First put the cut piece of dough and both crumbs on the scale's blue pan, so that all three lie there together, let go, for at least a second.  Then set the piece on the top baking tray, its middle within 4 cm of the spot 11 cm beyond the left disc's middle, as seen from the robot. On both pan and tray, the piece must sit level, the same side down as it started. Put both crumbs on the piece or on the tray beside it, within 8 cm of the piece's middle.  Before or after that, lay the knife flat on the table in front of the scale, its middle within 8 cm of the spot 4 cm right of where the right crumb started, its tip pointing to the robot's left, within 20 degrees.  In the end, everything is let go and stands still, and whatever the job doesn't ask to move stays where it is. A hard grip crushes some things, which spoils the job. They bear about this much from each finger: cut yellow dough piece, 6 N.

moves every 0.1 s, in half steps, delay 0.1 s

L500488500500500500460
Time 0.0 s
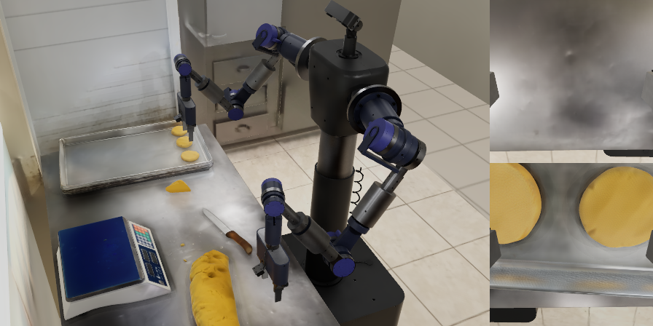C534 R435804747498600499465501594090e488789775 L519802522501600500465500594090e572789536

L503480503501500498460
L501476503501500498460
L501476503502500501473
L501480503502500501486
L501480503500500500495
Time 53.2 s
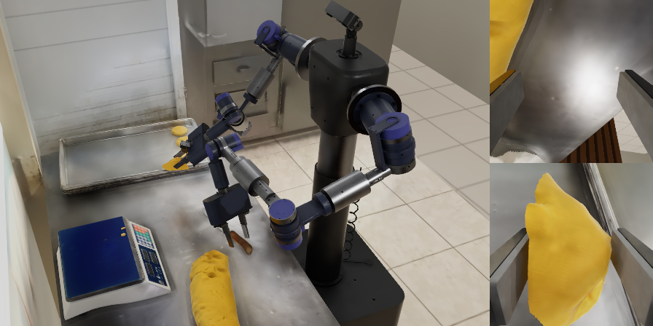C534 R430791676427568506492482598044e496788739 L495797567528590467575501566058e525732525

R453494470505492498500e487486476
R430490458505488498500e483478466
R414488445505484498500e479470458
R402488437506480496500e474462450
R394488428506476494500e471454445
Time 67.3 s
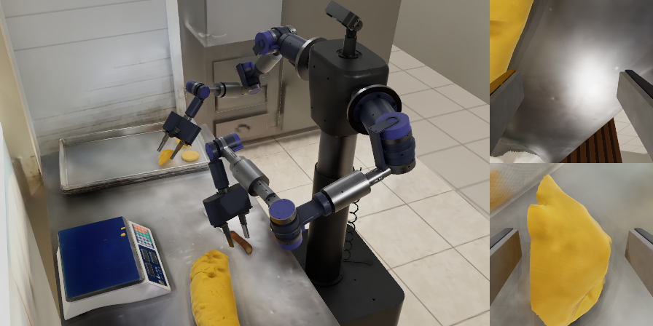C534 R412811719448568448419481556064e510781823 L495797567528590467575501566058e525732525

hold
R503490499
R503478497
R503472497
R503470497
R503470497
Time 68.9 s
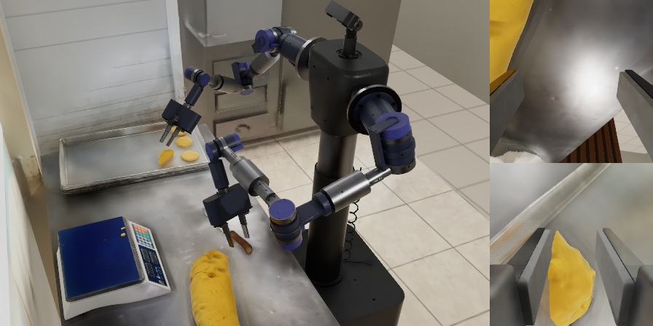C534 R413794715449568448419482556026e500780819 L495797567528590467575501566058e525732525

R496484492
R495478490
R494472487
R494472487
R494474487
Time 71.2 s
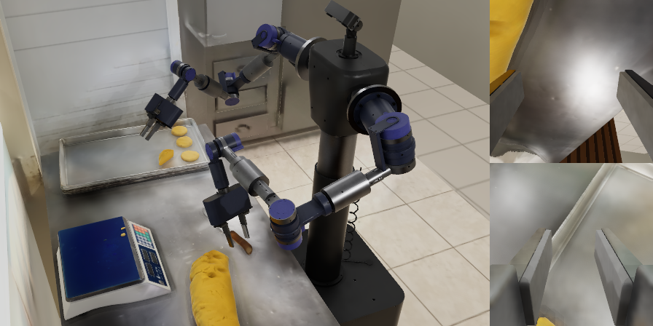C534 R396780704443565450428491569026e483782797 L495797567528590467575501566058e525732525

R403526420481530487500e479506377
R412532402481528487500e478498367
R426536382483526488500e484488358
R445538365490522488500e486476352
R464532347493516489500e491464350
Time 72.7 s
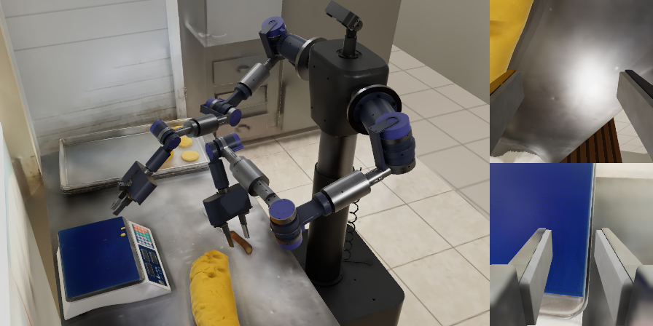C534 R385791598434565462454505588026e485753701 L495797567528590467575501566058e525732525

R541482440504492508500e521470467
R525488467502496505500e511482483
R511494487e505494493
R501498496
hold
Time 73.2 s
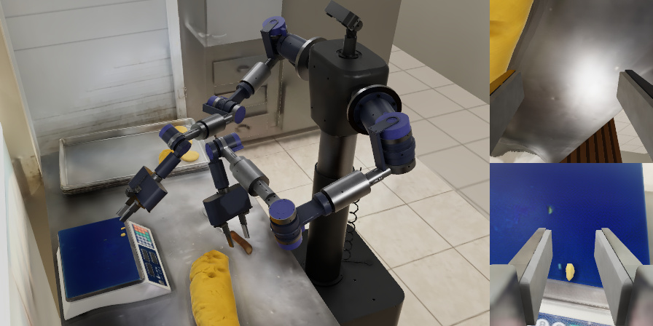C534 R393788588433562460450500586026e489746694 L495797567528590467575501566058e525732525

hold
hold
R497508497
R494520494
R492524493500502500500
R492522493
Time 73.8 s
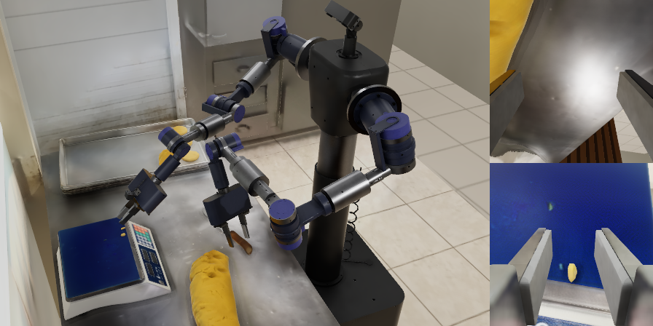C534 R392791587433563461450501587026e488745694 L495797567528590467575501566058e525732525

R495518496
R498516499
R500514500
R500512500
R500508500
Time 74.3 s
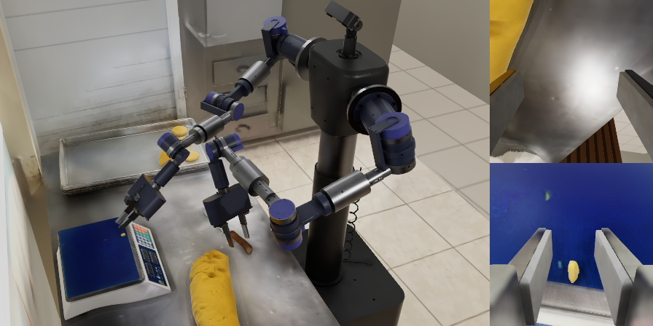C534 R391795586432563461451501587026e488742693 L495797567528590467575501566058e525732525

R500506500
R500504500
R500504500
R500504500
R500506500
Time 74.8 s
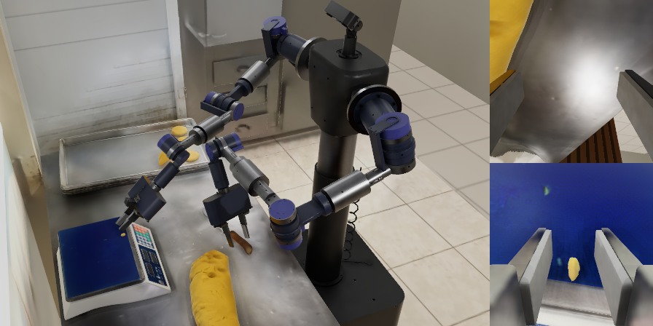C534 R391797586432562461451501587026e487742693 L495797567528590467575501566058e525732525

R500504500500500500495
R500502500500500500495
R500500500500500500495
R500500500500500500495
R500500500500500500495
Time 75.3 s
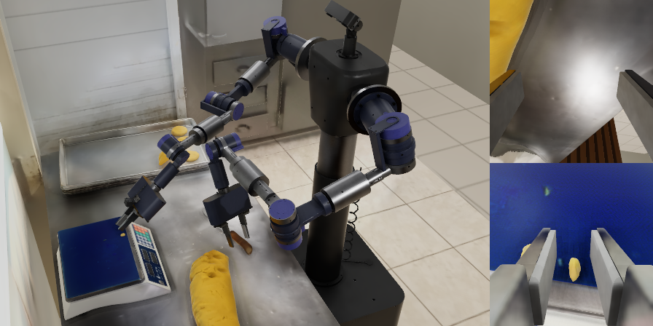C534 R391797586432562461451501587020e487742692 L495797567528590467575501566058e525732525

R500500500500500500495
R500500500500500500495
R500500500500500500495
R500500500500500500495
R500500500500500500495
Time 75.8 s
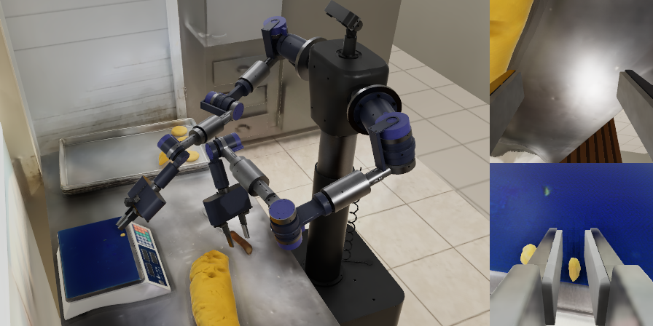C534 R391797586432562461451501587012e487742692 L495797567528590467575501566058e525732525

R500500500500500500495
R500500500500500500495
R500500500500500500495
hold
hold
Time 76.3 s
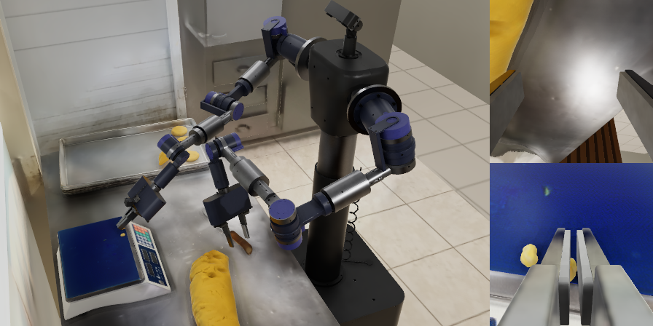C534 R391797586432562461451501587004e487742692 L495797567528590467575501566058e525732525

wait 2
R500488500500500500509
R500476500
R500482500
R500482500500500500509
R500476500
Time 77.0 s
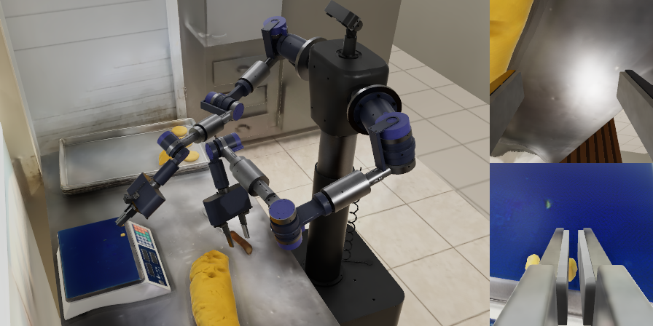C534 R390793586432562461451501587005e487742693 L495797567528590467575501566058e525732525

R501472498
R500472500
R500472500
R500472500
R500484500
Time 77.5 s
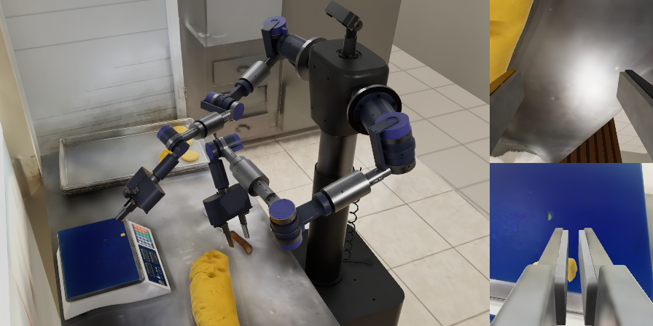C534 R391787586432562461451500587006e488742692 L495797567528590467575501566058e525732525

R500494500
hold
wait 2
R498500506501502498500e500502500
R490498526501504496500e501508504
R480494555503508491500e500520513
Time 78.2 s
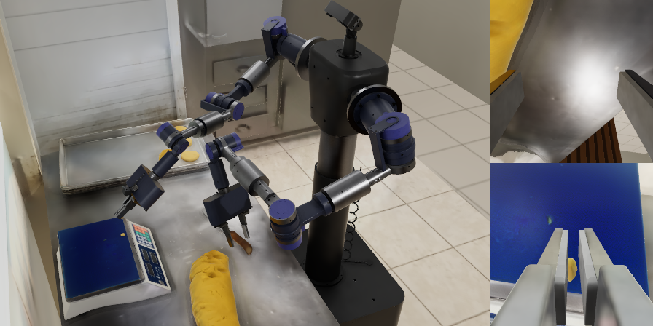C534 R391785587432563462451501587006e488742693 L495797567528590467575501566058e525732525

R467498590507512486500e496524518
R453504630509516482500e496532524
R444516671509522476500e496538528
R446532712511528470500e495542532
R457550748510530465500e495546538
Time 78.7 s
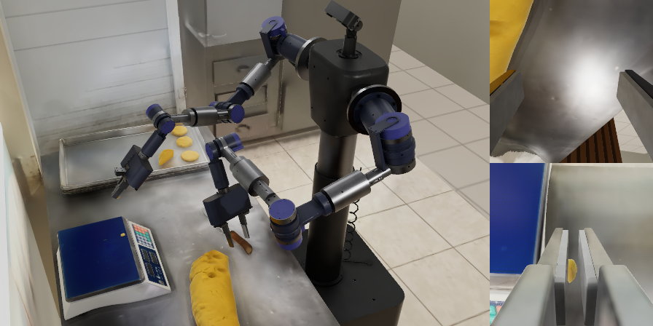C534 R381785619440576476464501593006e487749698 L495797567528590467575501566058e525732525

R477566773509532463500e498548542
R504580787509534458500e497548544
R535584783508534456500e497542544
R560580762504532459500e499540542
R579572729501528462500e503538539
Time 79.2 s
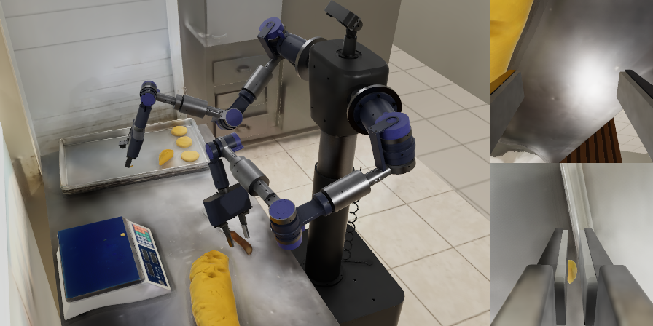C534 R381803691467594497492501600006e486761708 L495797567528590467575501566058e525732525

R582558685499524468500e500530534
R569540632498520476500e501522526
R543522575498512487500e501514515
R515508529499504496500e501506504
R504502506
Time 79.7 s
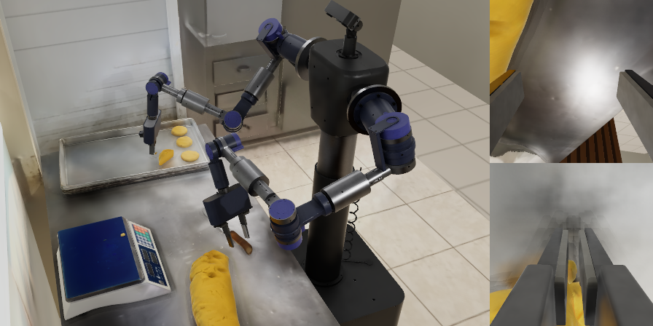C534 R397815728488599500509501600006e487767715 L495797567528590467575501566058e525732525

hold
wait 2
R498510499
R498518499
R497516501
R499516502
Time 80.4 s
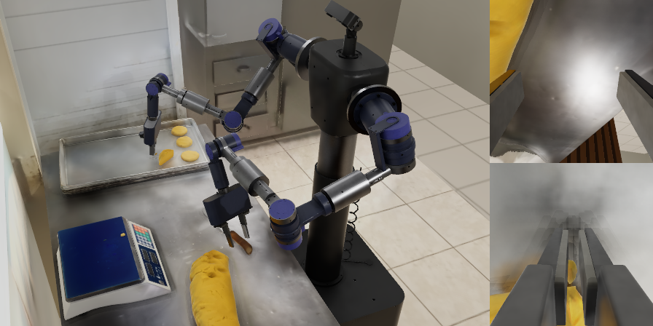C534 R397816728488599500509501600006e487767715 L495797567528590467575501566058e525732525

R500516500e502516518
R500508500500500500514e501514515
R501502503502500501513
hold
hold
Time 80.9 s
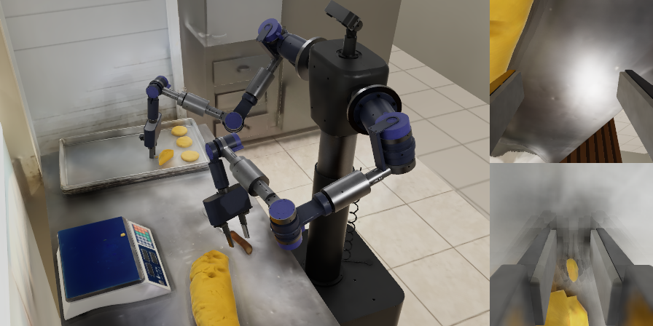C534 R397819728488599500509501600020e487770718 L495797567528590467575501566058e525732525

hold
hold
R500488500
R500476500
R500472500500500500508
R498472499500500500508
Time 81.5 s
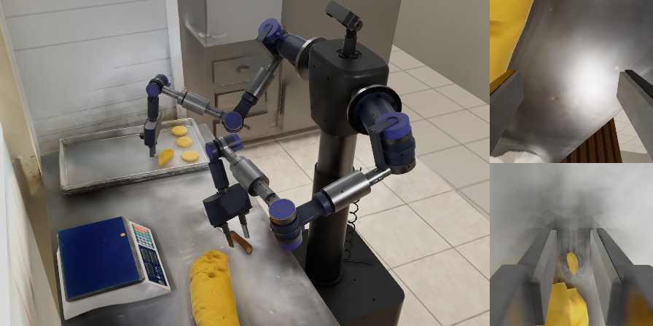C534 R397816728488599501509501600022e487769717 L495797567528590467575501566058e525732525

R498472499e486498510
R500482500e490502511
R499494502
hold
hold
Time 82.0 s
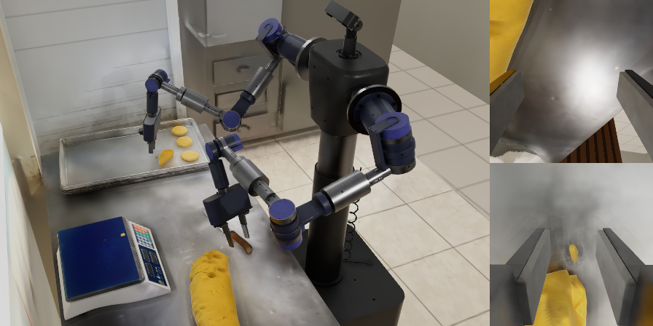C534 R397811728488599501509500600027e485768718 L495797567528590467575501566058e525732525

R493498491499498502500e498498499
R473490463501494509500e500494494
R448480421504488518500e502490484
R430468377505482527500e504484476
R423456336504478536500e506482470
R427446297502476541500e508480467
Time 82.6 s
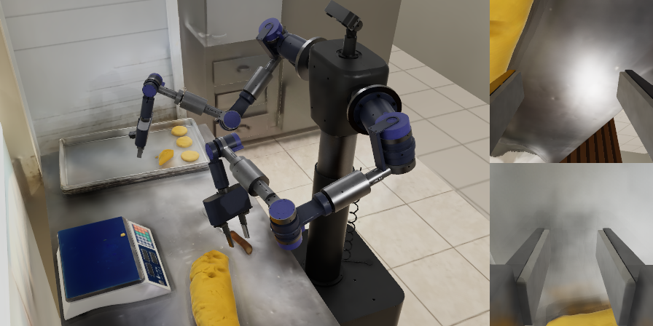C534 R385806709472596502500498600027e485766715 L495797567528590467575501566058e525732525

R441442266499472542500e506476466
R463438246494468545500e509474465
R489440237490468545500e511474464
R517450236489468543500e510474465
R540462251488466538500e508472467
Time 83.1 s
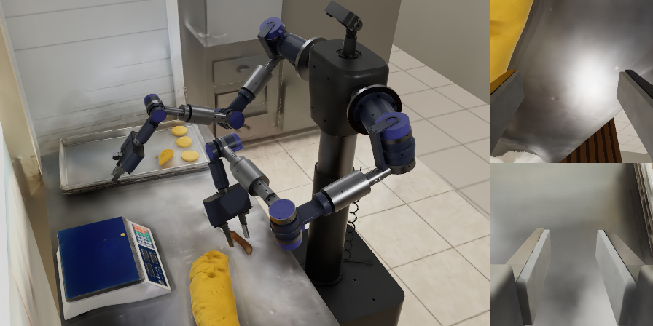C534 R374792645438577486475498597027e488760706 L495797567528590467575501566058e525732525

R557474274486468533500e507474469
R565486304486472527500e506474472
R563498338487474523500e504476476
R557504374489478517500e505482481
R547510406493482514500e504484484
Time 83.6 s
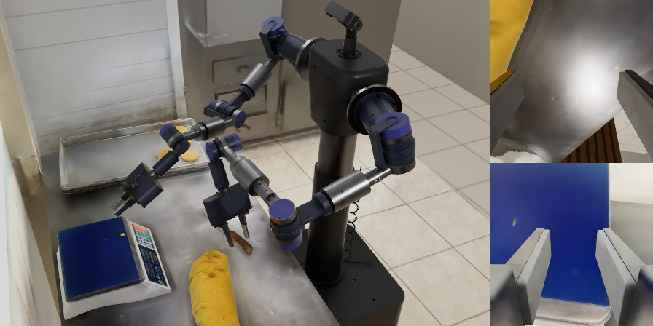C534 R387787595427556461453500588027e489755699 L495797567528590467575501566058e525732525

R532506435494486511500e504488489
R519504466496492505500e502494494
R507502488e501498498
hold
hold
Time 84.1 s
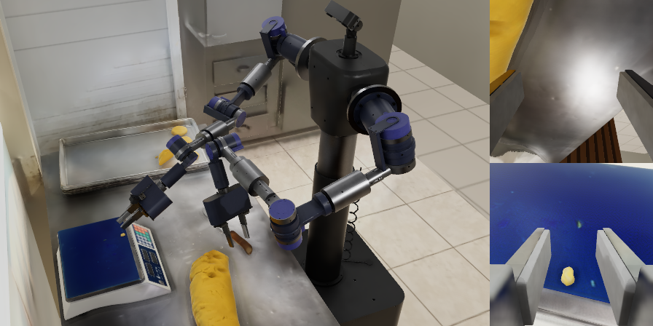C534 R394789580428549451444501583027e490752697 L495797567528590467575501566058e525732525

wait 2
R497506497
R495512492
R493516489
R493514489500498500500
R496514494
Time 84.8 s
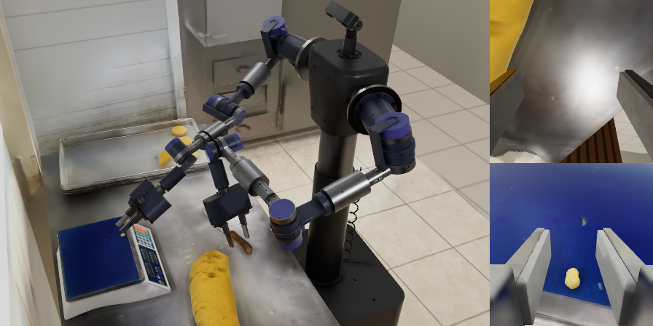C534 R393792579428549451444501583027e489749695 L495797567528590467575501566058e525732525

R499516497
R500514500
R500510500
R500508500
R500506500
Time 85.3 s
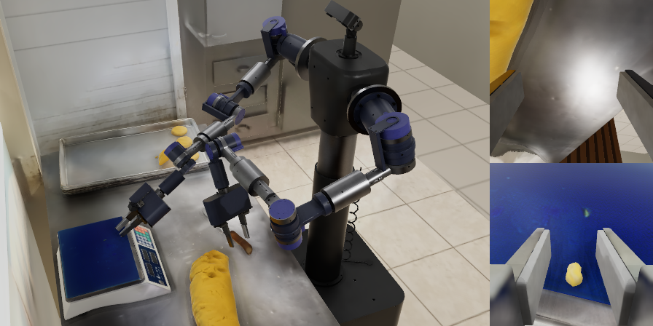C534 R393795578429549450443501582027e489748695 L495797567528590467575501566058e525732525

R500504500
R500504500
R500506500
R500506500
R500504500502500501495
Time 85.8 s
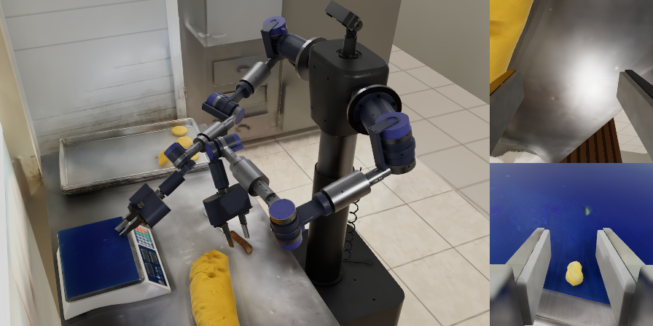C534 R392796578429549450443501582027e489747694 L495797567528590467575501566058e525732525

R500500500502500501495
R501500498500500500495
R500502500500500500495
R500500500500500500495
R500500500500500500495
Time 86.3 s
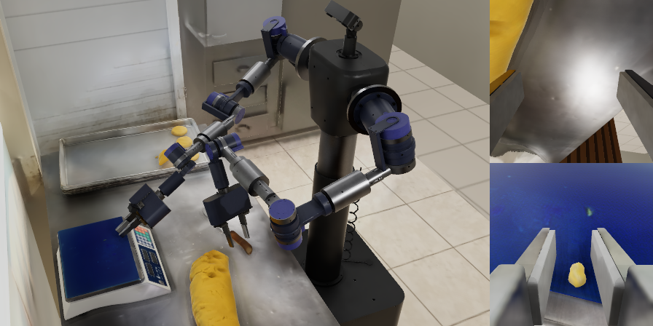C534 R393796578428549450443501582020e489746694 L495797567528590467575501566058e525732525

R500500500500500500495
R500500500500500500495
R500500500500500500495
R500500500500500500495
R500500500500500500495
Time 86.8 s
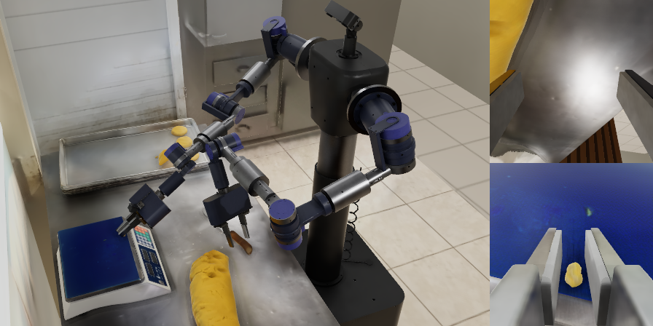C534 R392796578428549450443501582013e489746694 L495797567528590467575501566058e525732525

R500500500500500500495
R500500500500500500495
R500500500500500500495
R500500500500500500495
R500500500500500500495
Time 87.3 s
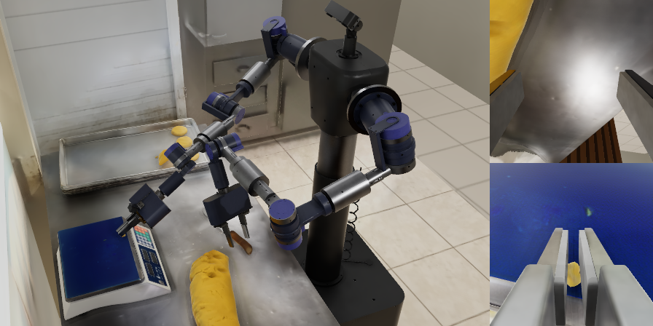C534 R392796578428549450443501582006e489746694 L495797567528590467575501566058e525732525

hold
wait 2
R500488500500500500509
R500476500
R500484500
R500484500500500500509
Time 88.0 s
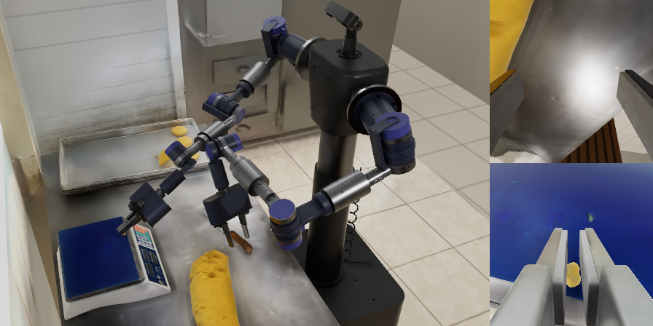C534 R393793577428549450443501582007e489747694 L495797567528590467575501566058e525732525

R500476500
R500470500
R500482500
R500496500
hold
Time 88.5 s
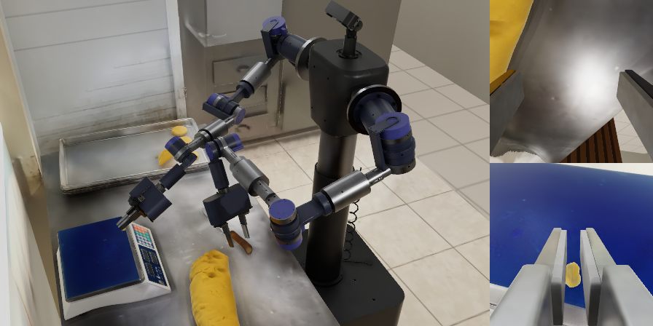C534 R394788576429549450443501582008e489747694 L495797567528590467575501566058e525732525

hold
hold
R499498502e501504503
R499490508501500498500e503508503
R499482521502502494500e506514506
R491472537505506493500e508518507
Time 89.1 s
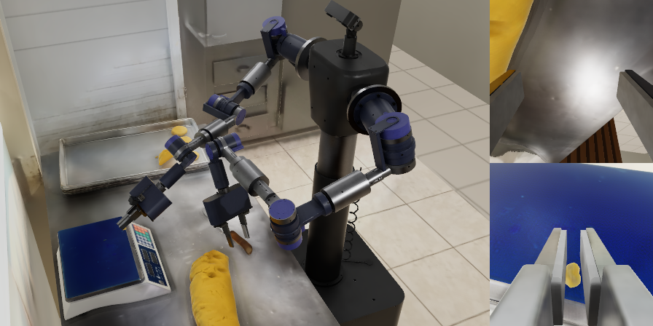C534 R394787578429550450443501582008e490749695 L495797567528590467575501566058e525732525

R481470559505508491500e511522510
R470472587507510488500e514528514
R456482620508514484500e515532516
R446494655509516482500e514532520
R444512690512518479500e515534523
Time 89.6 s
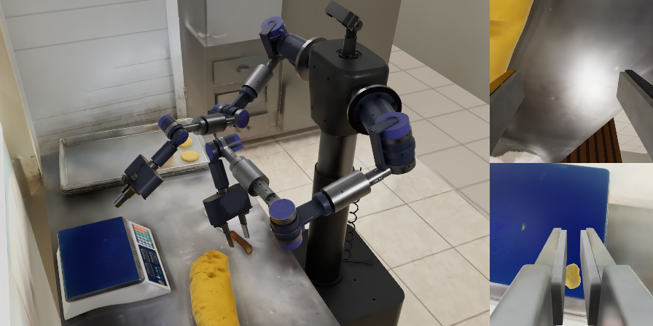C534 R388781596431559459449500586008e493754697 L495797567528590467575501566058e525732525

R449536722514522473500e513534522
R464556745514522469500e515532524
R485574758512522466500e514534526
R511588762510522465500e516534527
R536590752509522465500e514532526
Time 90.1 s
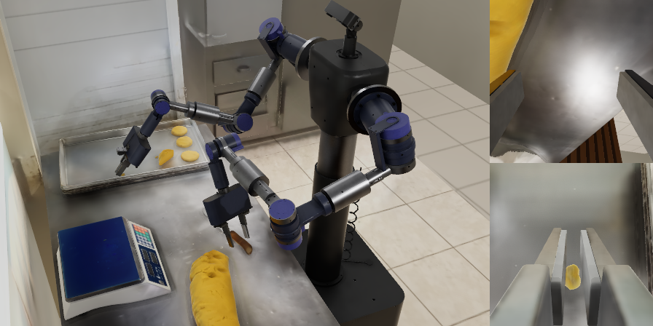C534 R377792662444581481466499594008e496763704 L495797567528590467575501566058e525732525

R555588729508520467500e512528526
R564576698506518470500e511524523
R567562661503514474500e508520518
R556544614502510482500e508514513
R536526566502506490500e505510508
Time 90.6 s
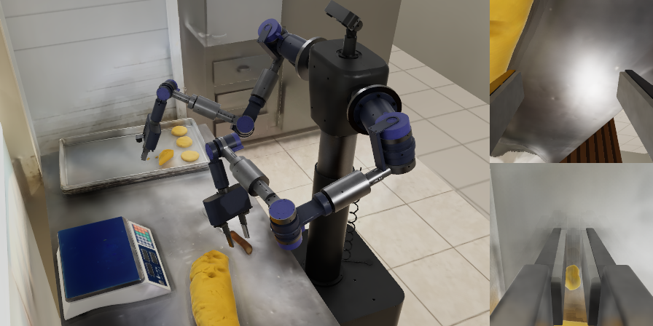C534 R392812714466594493481500598008e499770709 L495797567528590467575501566058e525732525

R515510524e502504505
R502502507
hold
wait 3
R497512501
R494524500
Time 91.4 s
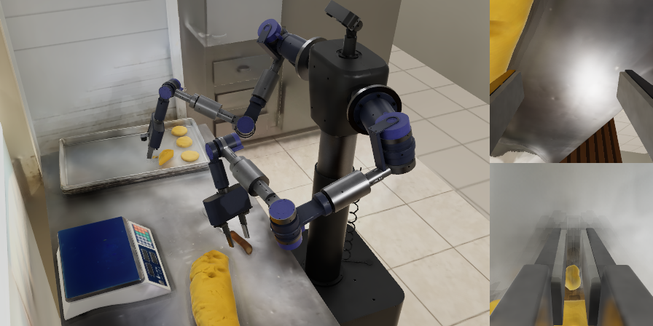C534 R395814720469595494483500598008e500771711 L495797567528590467575501566058e525732525

R496516499
R500512500e498526533
R500512500e498532542
R500510506500500500514
R499504502500500500513
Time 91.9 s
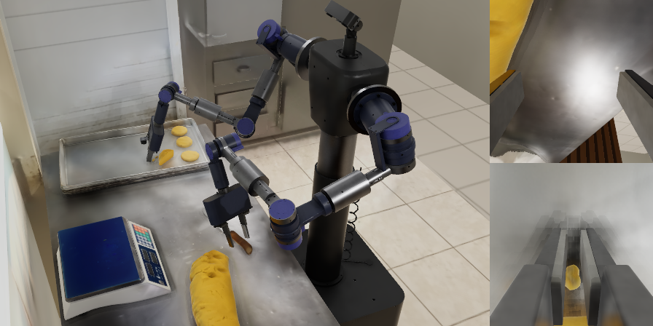C534 R394818720469595494482500598013e499775716 L495797567528590467575501566058e525732525

hold
hold
hold
hold
R502488501
R500476500
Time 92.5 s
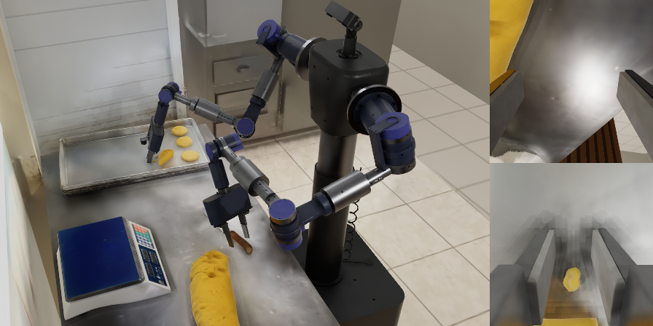C534 R394819719469595494482501598022e499776717 L495797567528590467575501566058e525732525

R500470500
R499470502e484508520
R499472502e482510525
R499472504
R498470499
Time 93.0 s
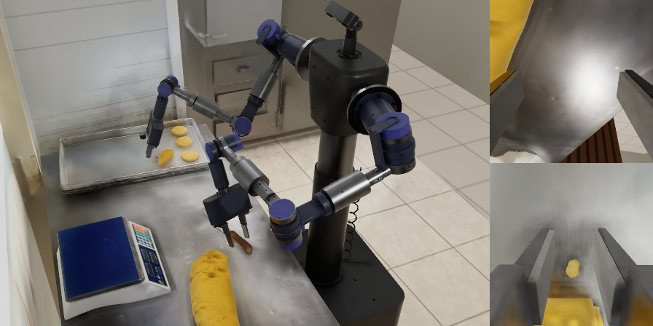C534 R394811719469595494482501598022e496776719 L495797567528590467575501566058e525732525

R498470499
R500482500e488506517
R500482500e486508521
R499476504
R499472502
